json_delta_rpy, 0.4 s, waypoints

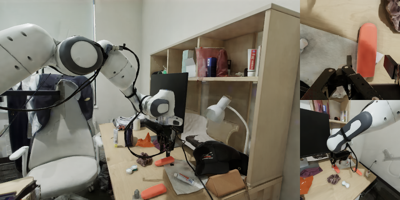R 726 105 70, 1 1 -100, 8 100 1, 57. Camera 234 -486 461, 54 83 -13, 84 -55 2

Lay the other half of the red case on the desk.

{"arm": {"position": {"x": 3.0, "y": 7.4, "z": -4.4}, "rotation": {"roll": -0.7, "pitch": 1.3, "yaw": 0.4}}}
